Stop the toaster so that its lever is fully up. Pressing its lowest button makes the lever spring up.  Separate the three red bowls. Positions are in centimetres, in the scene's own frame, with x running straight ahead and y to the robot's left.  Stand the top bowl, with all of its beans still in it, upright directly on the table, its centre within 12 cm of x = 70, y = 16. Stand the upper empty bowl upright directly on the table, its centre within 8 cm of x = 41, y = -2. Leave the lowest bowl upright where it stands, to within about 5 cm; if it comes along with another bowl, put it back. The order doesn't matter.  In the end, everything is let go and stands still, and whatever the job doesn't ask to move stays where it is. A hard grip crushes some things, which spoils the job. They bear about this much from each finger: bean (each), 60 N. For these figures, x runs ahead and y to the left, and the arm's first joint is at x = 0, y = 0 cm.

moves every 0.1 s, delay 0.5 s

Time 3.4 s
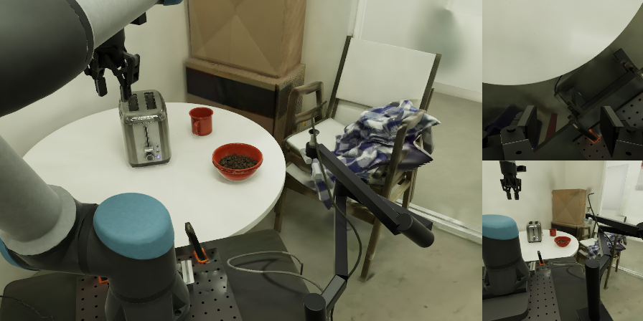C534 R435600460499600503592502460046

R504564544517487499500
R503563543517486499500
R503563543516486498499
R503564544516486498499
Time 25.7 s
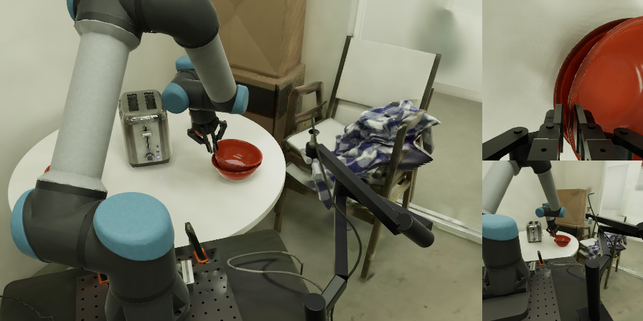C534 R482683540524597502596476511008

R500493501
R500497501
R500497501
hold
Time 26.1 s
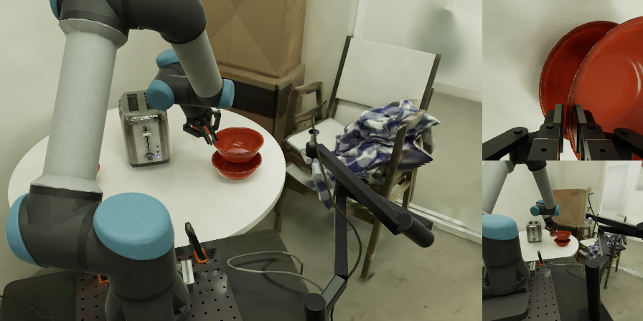C534 R482675540538593504592462511008

hold
hold
hold
hold
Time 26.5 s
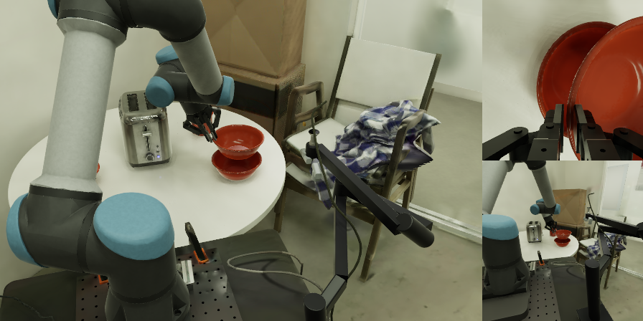C534 R482673540538592504592462511008

R497500497
R494499494
R486499486
R480498481
R470498471
R465498465
R456498456
R452499452
R449500448
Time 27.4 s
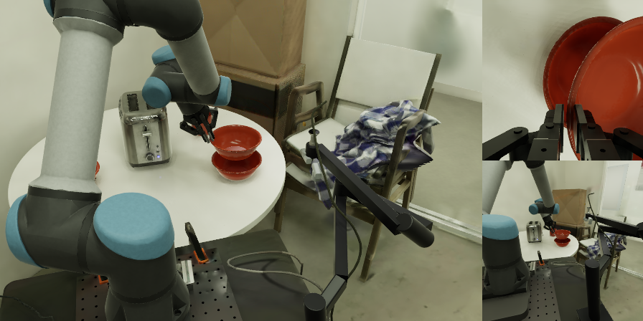C534 R479673537538592504592462511008

R449501448
R449502449
R449504449
R450506449
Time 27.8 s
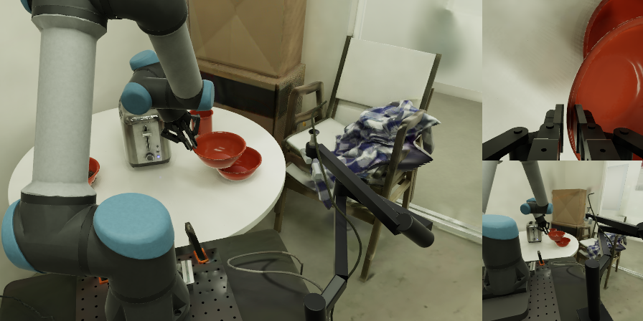C534 R465672524538592504592462511008

R450507448501500501492
R452510451
R454512453
R463519462
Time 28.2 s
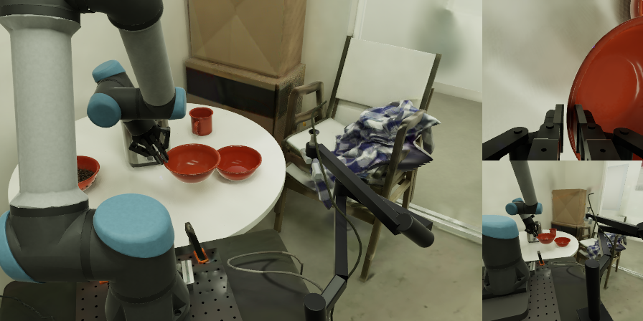C534 R446672505538592504592462511008

R470525469
R481534480
R487538486
R495533493
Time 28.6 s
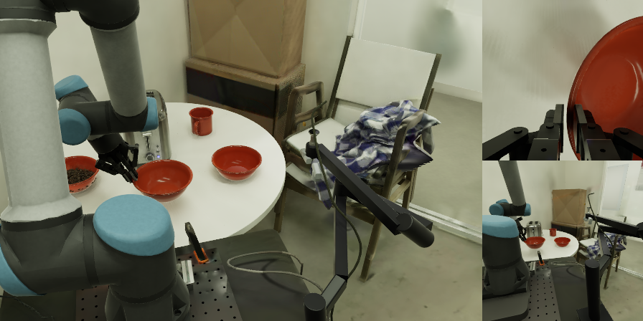C534 R427675487537593505592462510008

R498526495
R500517497
R500513498
R500507498
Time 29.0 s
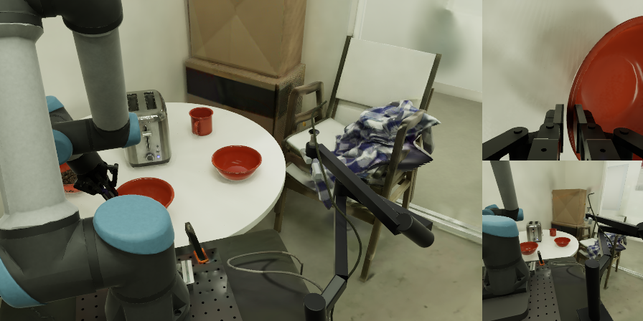C534 R417684477537593506592462510008

R500505499
R500503499
R500502499
R500502499
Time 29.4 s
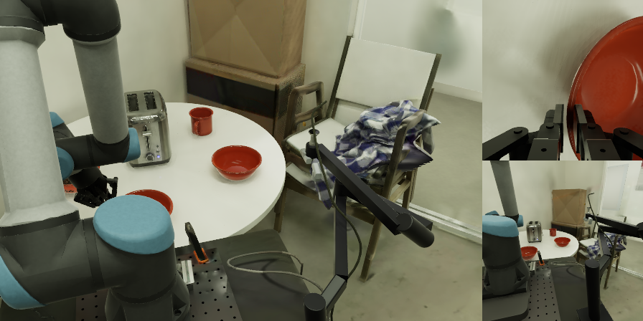C534 R416692476537593506592462510008

R500502499
hold
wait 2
R500500499500500500540
R500500499500500500540
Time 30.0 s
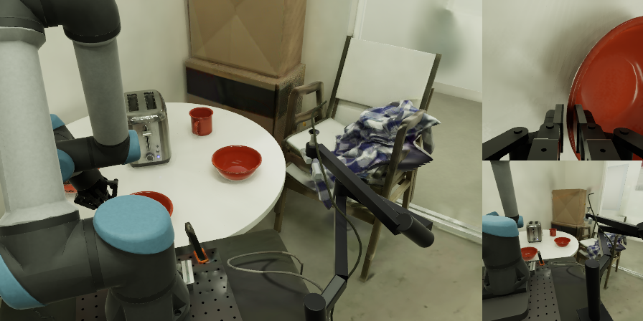C534 R416694476537593505592462510008

R500500499500500500540
R500500500500500500538
R499496500500500500526
R497492500500500500513
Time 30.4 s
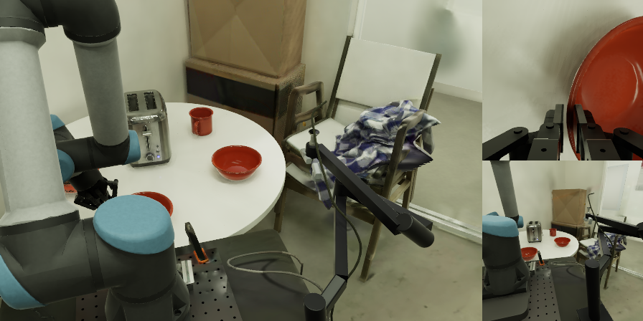C534 R416694476537593505592462510008

R493480499
R490472499
R489458499
R490452500
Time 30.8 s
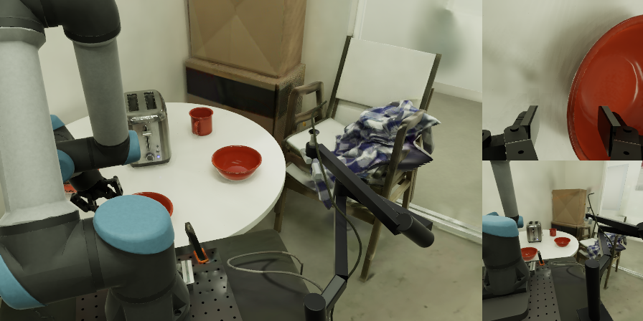C534 R416694476537593505592462510054

R492452500
R494459500
R496472500
R497481500
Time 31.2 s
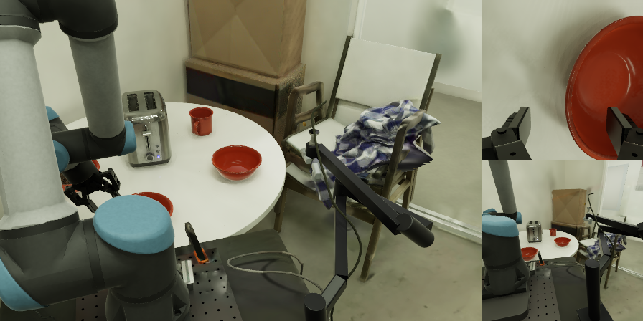C534 R413686475537593505592462510060

R499491500
R499496500
hold
hold
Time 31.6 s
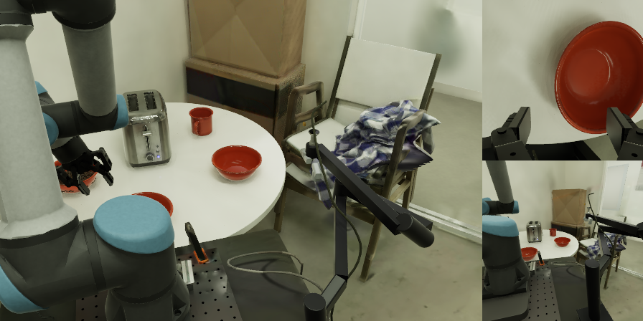C534 R411671475537593505592462510060

hold
hold
hold
hold
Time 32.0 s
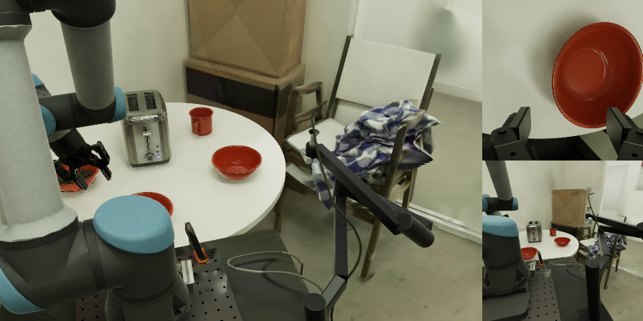C534 R410668475537593505592462510060

hold
hold
hold
hold
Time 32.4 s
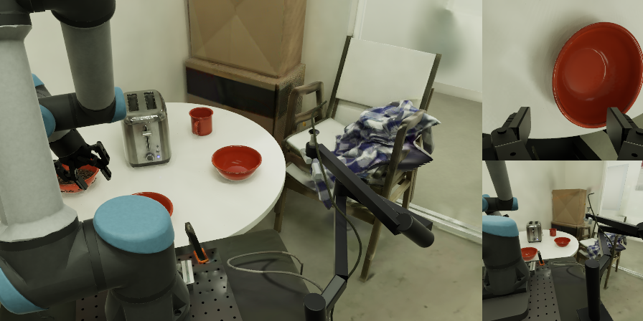C534 R410668475537593505592462510060

hold
hold
hold
hold
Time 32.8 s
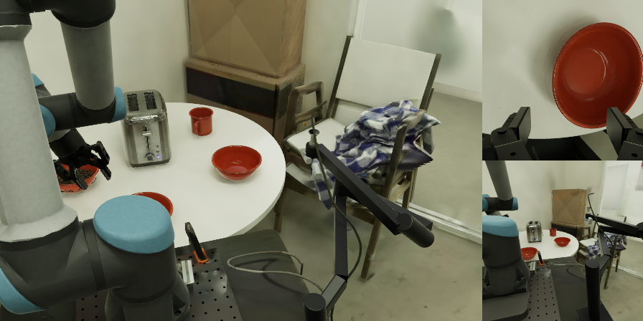C534 R410668475537593505592462510060

done
